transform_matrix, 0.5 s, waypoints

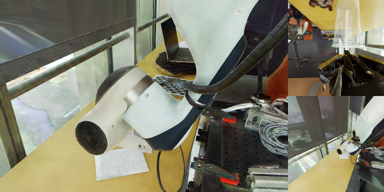R 539 -36 145, 3 -97 -23, 100 3 0, 5. Camera 315 581 473, 32 -84 -44, -94 -35 0
matrix: -0.008 1.000 0.031 0.539 0.231 0.032 -0.973 -0.036 -0.973 0.000 -0.231 0.145; gripper: 0.005

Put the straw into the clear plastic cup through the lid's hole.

matrix: -0.004 1.000 0.028 0.542 0.227 0.028 -0.974 -0.037 -0.974 0.003 -0.227 0.138; gripper: 0.000
